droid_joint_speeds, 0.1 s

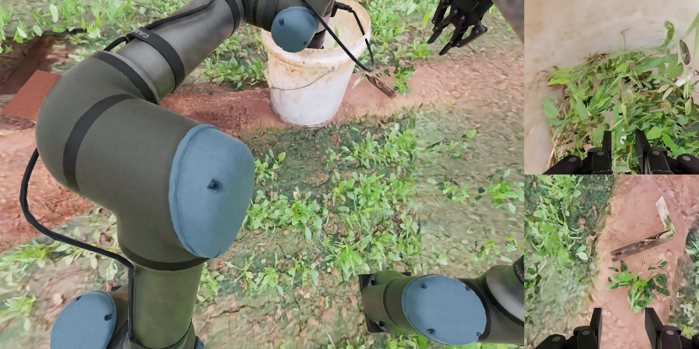R joints -95 -115 -71 -86 93 -118, 645 -508 248, -4 8 -100, 92 39 -1, 45. L joints -117 -127 -65 -71 90 -5, 628 -141 181, 13 -8 -99, -38 -92 2, 27. Camera 63 18 752, 39 -4 -92, -5 -100 2

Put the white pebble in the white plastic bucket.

[0.00, 0.00, 0.00, 0.00, 0.00, 0.00, 0.48, 0.00, 0.19, 0.26, -0.45, 0.00, 0.00, 0.70]
